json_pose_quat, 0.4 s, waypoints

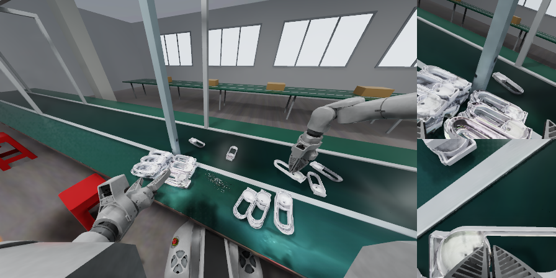R 339 -447 100, 0 1 -100, 85 53 1, 4. L 215 256 207, 94 -2 -35, 10 -95 30, 119. Base. Camera -117 26 611, 84 0 -55, 0 -100 0
{"right": {"position": [0.339, -0.447, 0.100], "rotation": [0.002, -0.483, -0.875, -0.004], "gripper": 0.004}, "left": {"position": [0.215, 0.256, 0.207], "rotation": [0.098, 0.812, 0.128, 0.561], "gripper": 0.119}, "base": [0.000, 0.000, 0.000]}

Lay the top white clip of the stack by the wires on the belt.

{"right": {"position": [0.342, -0.497, 0.088], "rotation": [0.000, -0.607, -0.795, -0.004], "gripper": 0.000}, "base": [-0.001, 0.000, -0.001]}
